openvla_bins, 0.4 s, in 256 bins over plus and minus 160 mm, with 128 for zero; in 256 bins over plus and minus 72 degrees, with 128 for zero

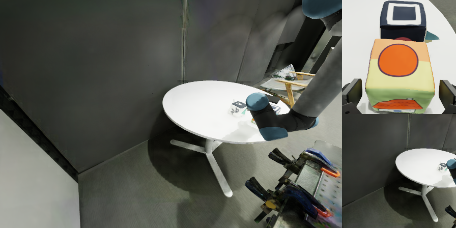R 538 8 680, 66 21 72, 60 43 -67, 84. Camera 489, -4 -82 -56

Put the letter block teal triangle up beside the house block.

113 107 131 102 87 111 254
